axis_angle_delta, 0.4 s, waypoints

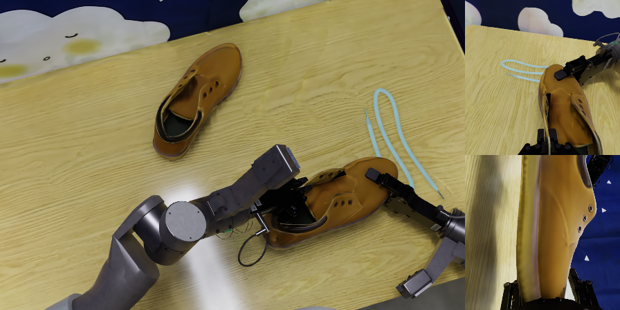R 282 -286 82, 75 66 -6, 8 1 100, 58. L 297 -165 132, 13 -84 -52, -98 -19 6, 7. Camera 104 12 1051, 29 -8 -95, -27 -96 0

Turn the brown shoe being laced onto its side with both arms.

right position: -1.4 -0.2 0.5; rotation: -0.27 0.95 0.18 12.3; gripper: 1.6
left position: -1.0 0.0 -0.3; rotation: -0.26 0.95 0.15 12.2; gripper: 0.0
